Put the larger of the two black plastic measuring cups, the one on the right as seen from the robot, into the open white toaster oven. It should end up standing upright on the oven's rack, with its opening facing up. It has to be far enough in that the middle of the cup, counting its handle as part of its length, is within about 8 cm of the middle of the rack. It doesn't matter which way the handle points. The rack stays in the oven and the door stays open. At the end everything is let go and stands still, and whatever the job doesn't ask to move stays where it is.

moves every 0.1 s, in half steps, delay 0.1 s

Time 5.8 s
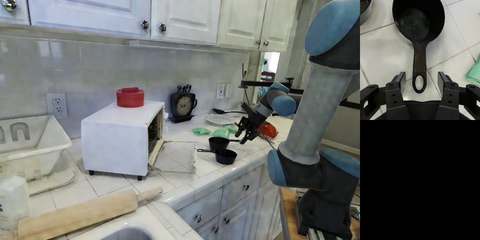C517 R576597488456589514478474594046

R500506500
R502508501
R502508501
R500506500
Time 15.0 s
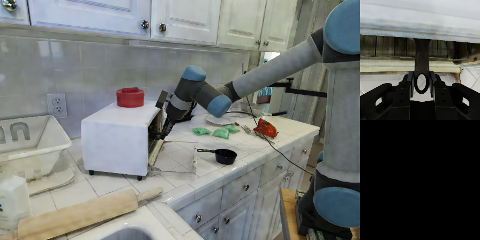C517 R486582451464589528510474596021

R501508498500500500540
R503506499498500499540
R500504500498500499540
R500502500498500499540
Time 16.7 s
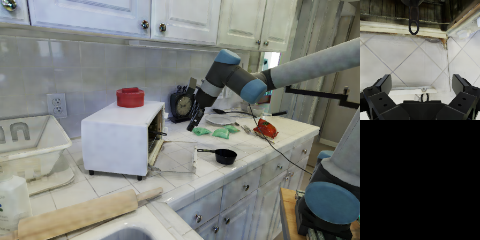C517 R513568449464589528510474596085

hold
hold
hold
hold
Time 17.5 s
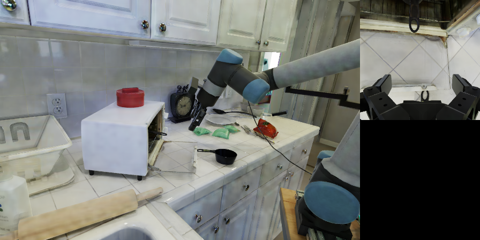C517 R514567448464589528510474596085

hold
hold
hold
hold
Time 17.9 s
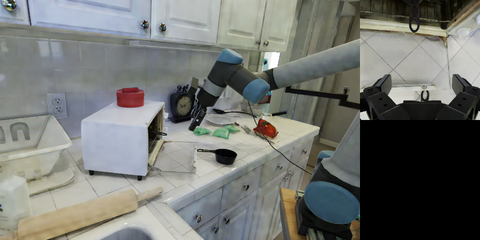C517 R514567448464589528510474596085

done
